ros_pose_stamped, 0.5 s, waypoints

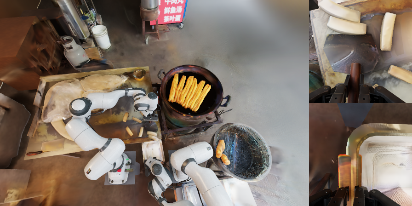R -21 -42 25, 13 2 -99, 98 12 13, 11. L 353 -4 175, -14 7 -99, 9 99 6, 20. Camera -80 -31 1335, 46 -1 -89, -3 -100 0
right_pose: {position: {x: -0.0214, y: -0.0423, z: 0.0247}, orientation: {x: 0.660, y: 0.749, z: 0.050, w: 0.042}}
right_gripper: {position: 0.0114}
left_pose: {position: {x: 0.3529, y: -0.0045, z: 0.1754}, orientation: {x: -0.042, y: -0.996, z: -0.033, w: 0.074}}
left_gripper: {position: 0.0199}

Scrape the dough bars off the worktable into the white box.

right_pose: {position: {x: -0.0216, y: -0.0425, z: 0.0246}, orientation: {x: 0.661, y: 0.748, z: 0.050, w: 0.042}}
right_gripper: {position: 0.0000}
left_pose: {position: {x: 0.2951, y: 0.0093, z: 0.1814}, orientation: {x: -0.040, y: -0.997, z: -0.034, w: 0.052}}
left_gripper: {position: 0.0003}
